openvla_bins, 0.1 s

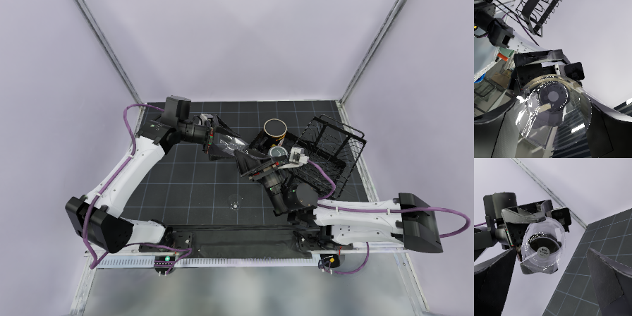R 26 -18 593, -41 -89 18, 49 -5 87, 80. L -8 -38 604, 95 14 29, 27 -84 -47, 61. Camera 856, -2 -50 -87

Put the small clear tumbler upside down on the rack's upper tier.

127 128 129 128 128 128 228 128 128 128 128 128 128 56
